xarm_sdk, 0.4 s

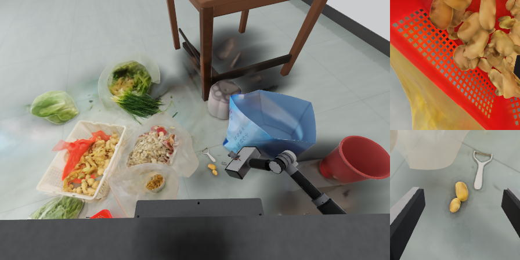R 469 -147 286, 42 45 -79, 74 -67 1, 50. L 114 529 196, -14 29 -95, -11 -96 -27, 80. Base. Camera 145 -3 1097, 53 1 -85, -1 -100 -3
right.set_servo_cartesian([468.9, -147.1, 285.8, 179.4, -37.7, 48.2])
right.set_gripper_position(517)
left.set_servo_cartesian([113.9, 529.0, 196.3, -164.0, 9.6, -4.0])
left.set_gripper_position(829)
base.move(0.0, 0.0, 0.0)

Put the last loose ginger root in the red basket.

right.set_servo_cartesian([469.3, -147.2, 289.1, 179.4, -37.8, 48.1])
right.set_gripper_position(515)
left.set_servo_cartesian([94.6, 572.1, 232.5, -163.9, 9.8, -4.0])
left.set_gripper_position(849)
